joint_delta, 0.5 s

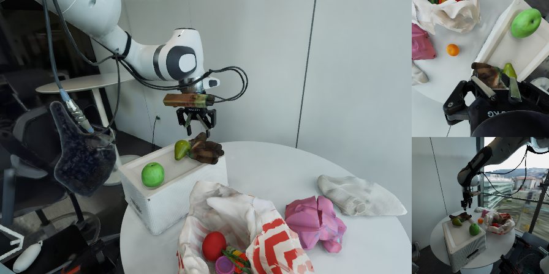R joints 7 20 5 -105 -1 129 -13, 634 135 284, 4 3 -100, -43 90 1, 71. Camera 196 -383 596, 61 67 -43, 71 -70 -8

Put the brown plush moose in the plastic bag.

R549651500722482442576499
